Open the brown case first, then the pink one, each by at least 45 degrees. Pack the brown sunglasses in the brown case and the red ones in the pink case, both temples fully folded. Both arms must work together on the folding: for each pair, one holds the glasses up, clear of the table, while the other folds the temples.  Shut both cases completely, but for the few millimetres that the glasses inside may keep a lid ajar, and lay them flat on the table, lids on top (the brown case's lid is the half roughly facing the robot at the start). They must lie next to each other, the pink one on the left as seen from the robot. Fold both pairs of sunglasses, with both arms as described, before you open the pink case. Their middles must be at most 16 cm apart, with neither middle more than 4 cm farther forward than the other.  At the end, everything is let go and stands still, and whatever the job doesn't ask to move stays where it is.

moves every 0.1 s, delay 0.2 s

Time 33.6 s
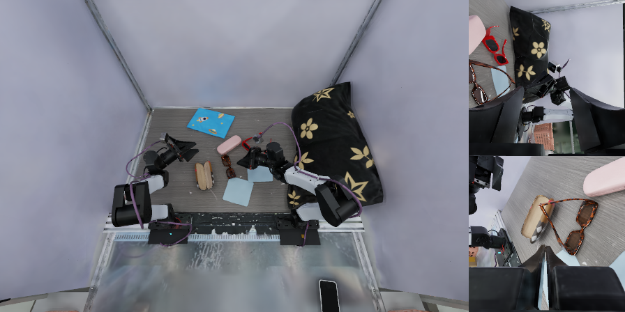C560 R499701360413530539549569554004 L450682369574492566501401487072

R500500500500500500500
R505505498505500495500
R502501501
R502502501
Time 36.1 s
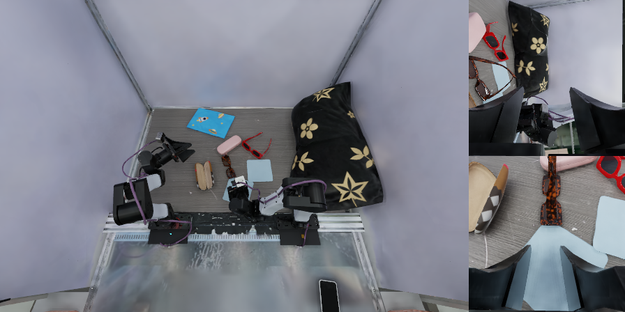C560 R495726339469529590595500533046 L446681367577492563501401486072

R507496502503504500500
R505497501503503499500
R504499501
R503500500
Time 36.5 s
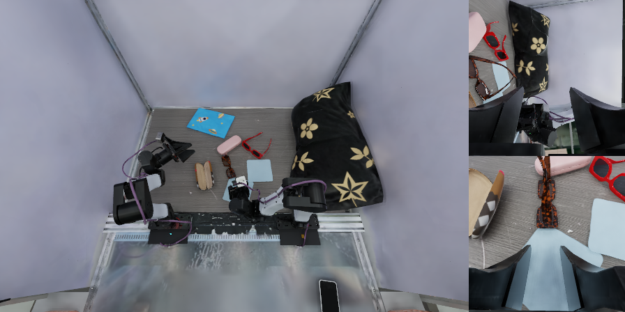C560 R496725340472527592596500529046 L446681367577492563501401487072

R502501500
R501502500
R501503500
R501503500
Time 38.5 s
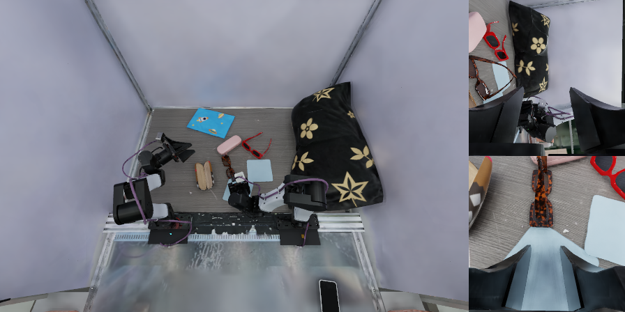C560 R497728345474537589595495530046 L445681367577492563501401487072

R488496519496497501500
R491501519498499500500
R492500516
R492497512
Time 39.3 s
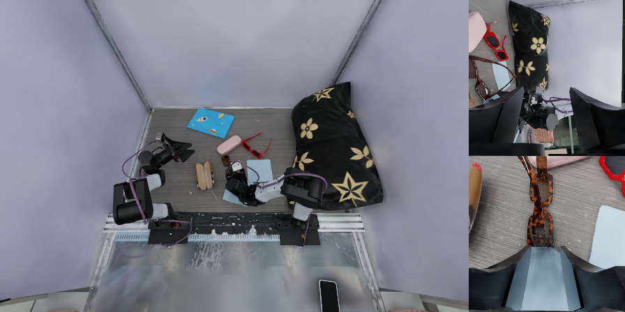C560 R495730353474545585595496532046 L445681367577492563501401487072

R492488508502501504500
R496492504501500503500
R498496502
R500498501
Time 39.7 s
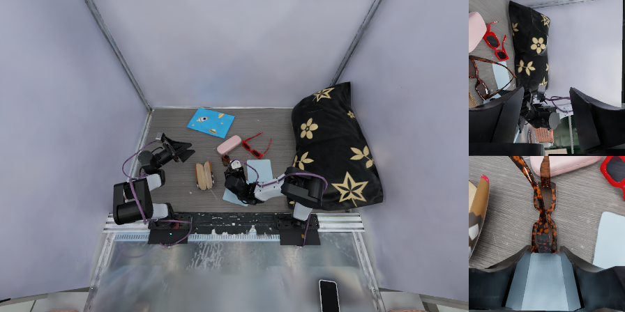C560 R493728355473544586595498531046 L445681367577492563501401487072

R499498500
R500498500
hold
hold
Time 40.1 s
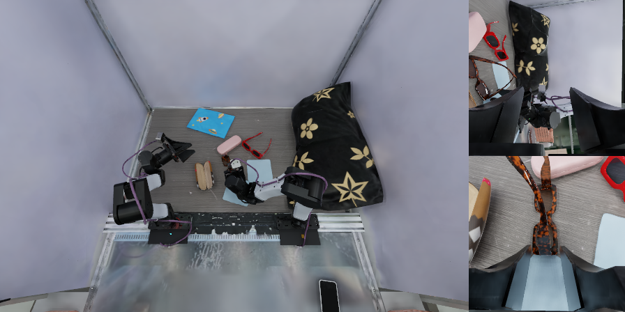C560 R492727355472543586595499531046 L445681367577492563501401487072

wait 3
R501499500500500500461
R501500500500500500461
R501501499500500500472
R501501499
hold
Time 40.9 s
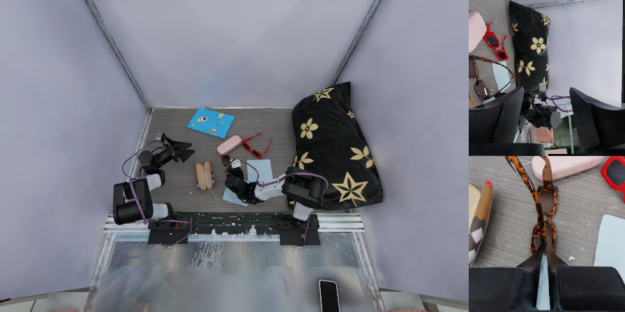C560 R492726355472543586595500531005 L445681367577492563501401487072

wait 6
R501502499
hold
hold
hold
hold
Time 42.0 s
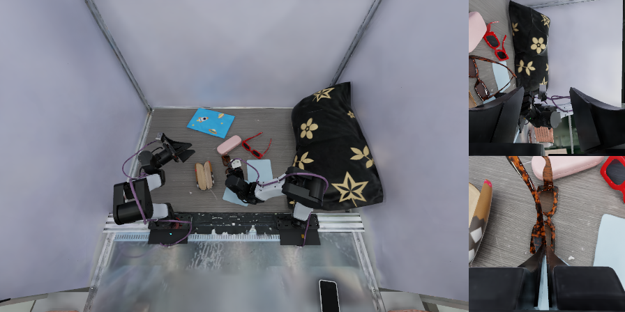C560 R492727355472543586595500531004 L445682367577492563500401487072

R508507491496501495500
R516513482491501491500
R515509482486503490517
R511504483482504491517
R500495490480505493529
R493488495480506496518
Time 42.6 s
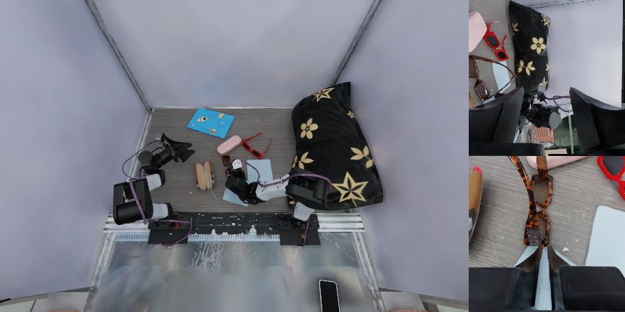C560 R496728353475550583595496530014 L445682367577492563500401487072

R493488498483506497521
R497491501486506497510
R503501499489505496507
R505506498492503495500
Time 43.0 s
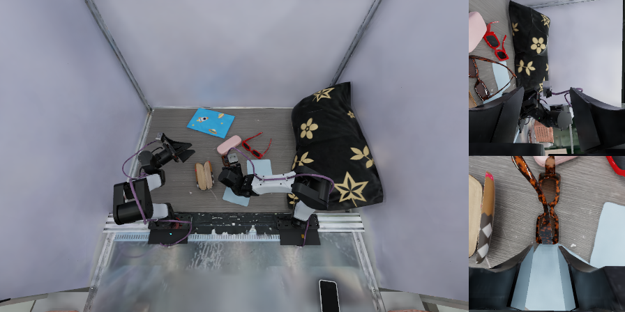C560 R491723352478560577596500528039 L445682367577492563500401487072

R506510497494502495500
R505509499496502496500
R503507500497502497500
R502506501497502498500
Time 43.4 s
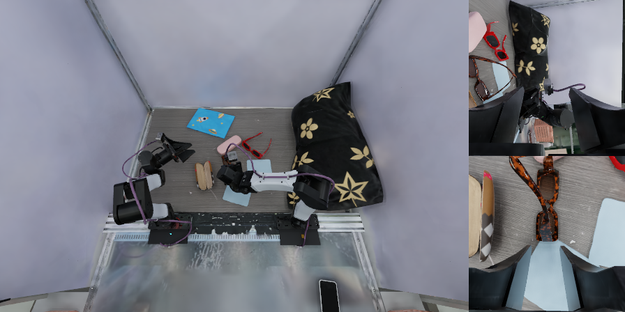C560 R491721352480565573597500526045 L445682367577492563500401487072

R501505501498502498500
R500502501
hold
hold
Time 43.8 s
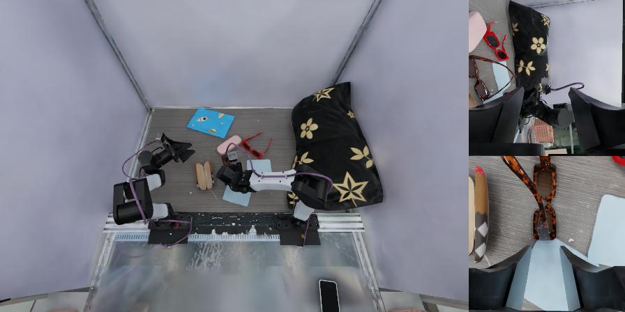C560 R492723352483568572597498525045 L445682367577492563501401487072

hold
hold
R496503507500499500500
R492508514499498500500
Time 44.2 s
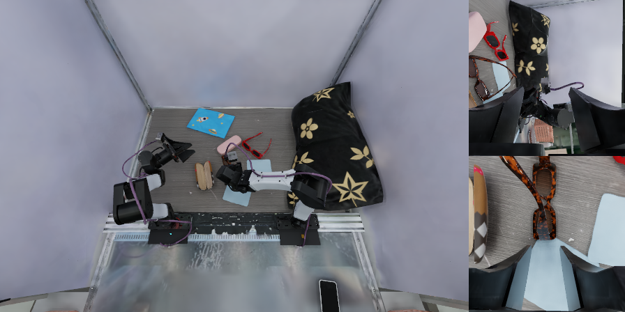C560 R492723352483568571597498524045 L445682367577492563501401487072

R492514520499499500500
R493516522499499499500
R493510514
R492502508501497501500
R492496504501496502500
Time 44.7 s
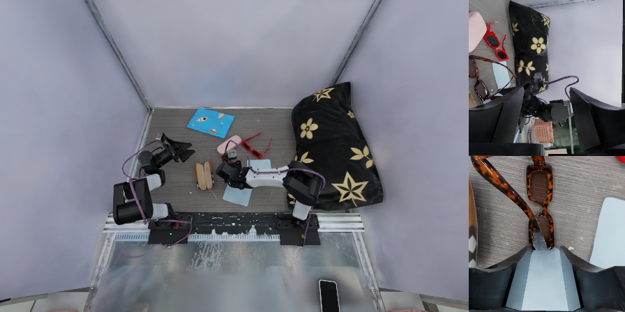C560 R492727356486570570598497522045 L445682367577492563501401487072

R493495503501497502500
R494495503501497501500
R494496503502497501500
R496497502
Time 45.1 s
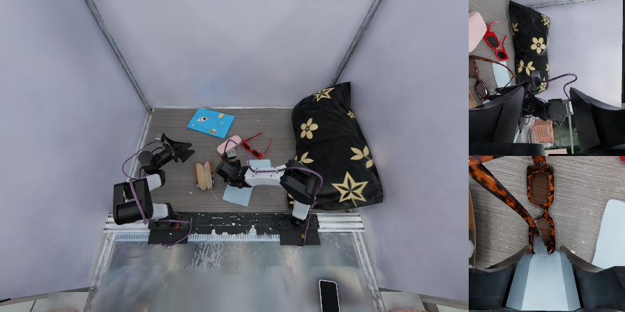C560 R491729357486571569597497522045 L445682367577492563501401487072

R497498501
hold
hold
hold
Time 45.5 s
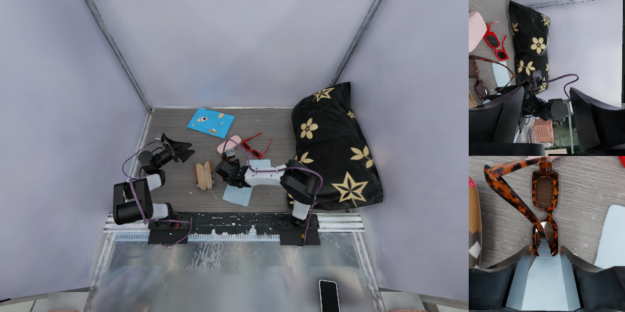C560 R490728358484569570597498525045 L445682367577492563501401487072

R501501499
R502501499
R502501499
R502501499
R502501499
R502501499
R502501499
R502501499
R502501499
R501501499
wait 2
R500500500500501500462
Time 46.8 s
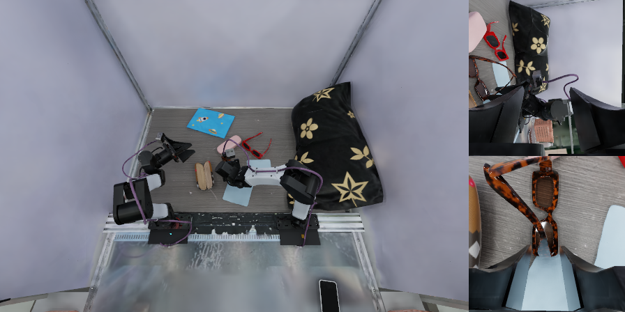C560 R490728358484569570597497525045 L445682367577492563501401487072

R500500500500501500462
R500500500500501500472
R500500500500500500490
R500500500500500500491
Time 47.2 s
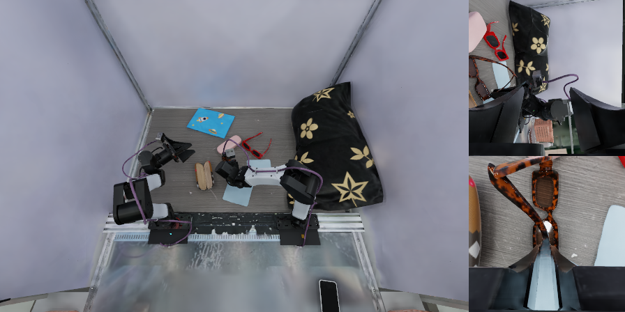C560 R490728358484569570597497525017 L445682367577492563501401487072

R501500500500500500491
hold
hold
hold
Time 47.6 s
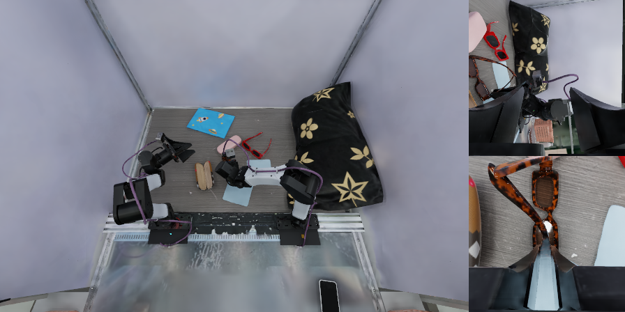C560 R490728358484569570597497525017 L445682367577492563501401487072

hold
R501485502508501502490 L499497511505502502500
R501470504516502504490 L498494522509503505500
R498459499519501507490 L498493522509503505500
R491450495520499511490 L499488515509502504500
R486448492515497519490 L502488503508502503500
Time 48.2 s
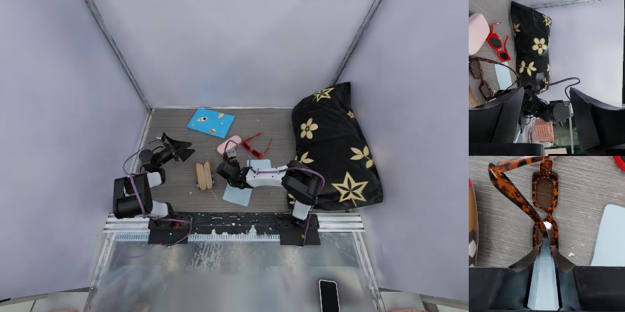C560 R491727358484566573597497524017 L445683371578493563501401487072

R486450491509495525490 L503491500506502502500
R489449495502495534490 L503492501505502502500
R486445498498492541490 L502492501504502502500
R483444502494491547490 L501493501504501501500
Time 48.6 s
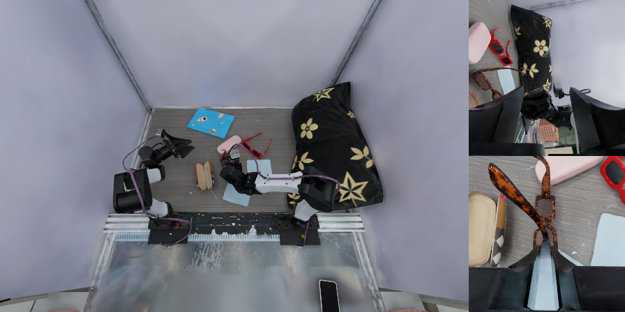C560 R490716355474555579596507527017 L444682373578492562503401483072

R481445507493490550490 L501494501
R478447507492489551490 L501497500
R476448506493487552490
R476446507494486553490
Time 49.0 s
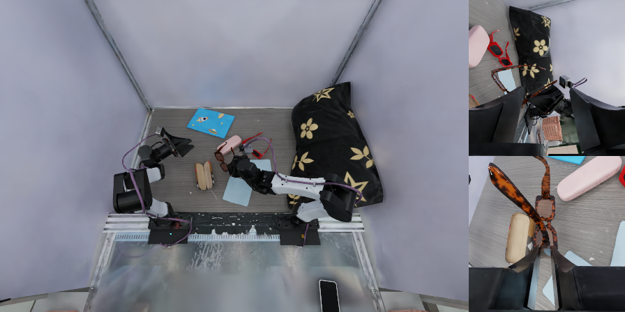C560 R490702357450542576583547529017 L444681373579491561505402479072

R477442508495486554490
R478443509495486554490
R479448509495486552490
R480460509495486547490
